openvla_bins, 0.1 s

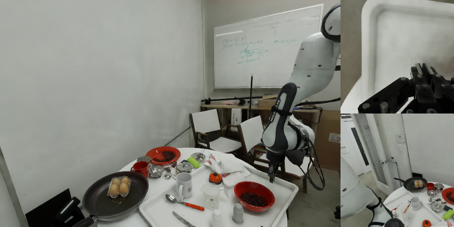R 494 323 799, 4 96 27, -69 22 -68, 8. Camera 606, -6 -97 -24

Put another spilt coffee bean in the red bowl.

117 127 123 127 129 128 1
